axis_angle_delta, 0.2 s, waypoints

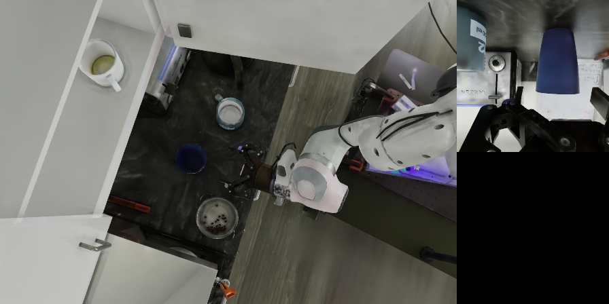R 510 334 113, 92 10 -38, -11 99 -2, 87. Camera 452 444 1462, 4 -11 -99, -90 -44 1

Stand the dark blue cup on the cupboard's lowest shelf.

position: 0.3 1.3 -1.6; rotation: 0.47 -0.56 0.68 2.9; gripper: 8.8
